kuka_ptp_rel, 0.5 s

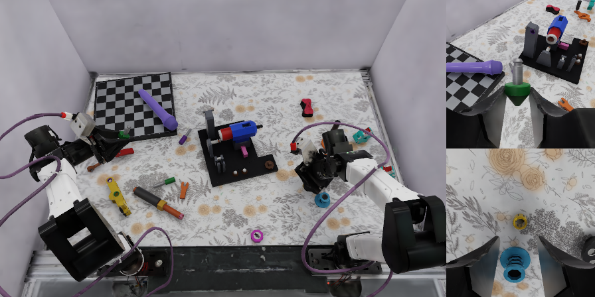R joints 8 74 38 -32 -18 -36, 239 -237 51, 31 35 -88, 75 -66 0, 46. L joints 36 73 51 -30 84 50, 299 322 235, 65 -76 -9, -76 -65 2, 29. Camera -181 24 963, 51 2 -86, 0 -100 -2

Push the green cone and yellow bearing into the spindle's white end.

R: PTP_REL {A1 1.36, A2 3.20, A3 -1.48, A4 5.17, A5 0.91, A6 1.47}
R: GRIP(44.9)
L: PTP_REL {A1 0.00, A2 0.00, A3 0.11, A4 0.00, A5 0.00, A6 0.00}
L: GRIP(15.2)
